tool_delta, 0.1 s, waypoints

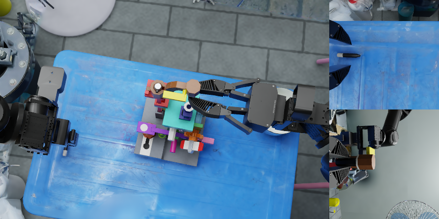R 57 798 194, -98 1 20, 20 1 98, 14. L -241 1039 147, 0 100 0, 99 0 -15, 35. Camera 1089, 0 98 21, 100 0 0

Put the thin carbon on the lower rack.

R500500500500500500486 L498502522500499499501
